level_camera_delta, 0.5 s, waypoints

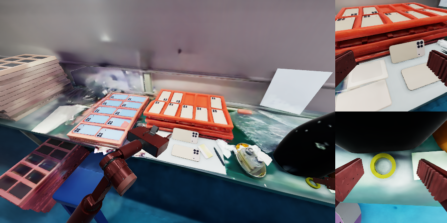R 729 591 190, 10 86 50, 98 0 -20, 70. L -33 463 385, 48 46 75, 85 -1 -53, 92. Base. Camera 646, 0 64 77, 100 0 0

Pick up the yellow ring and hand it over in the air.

R508533508501500499458 B500500500
